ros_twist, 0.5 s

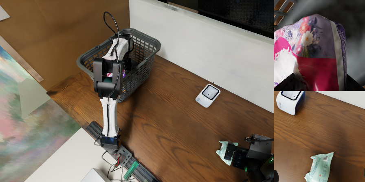R 313 -188 210, 81 13 -58, 31 -92 24, 97. L 347 504 150, 0 25 -97, 67 -72 -18, 55. Camera -30 69 755, 44 36 -83, 63 -78 0

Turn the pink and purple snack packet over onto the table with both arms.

right_twist: {linear: {x: -0.007, y: 0.021, z: 0.028}, angular: {x: -0.22, y: -0.28, z: 0.27}}
right_gripper: {position: 0.097}
left_twist: {linear: {x: 0.009, y: -0.035, z: 0.109}, angular: {x: -0.01, y: -0.29, z: -0.63}}
left_gripper: {position: 0.044}
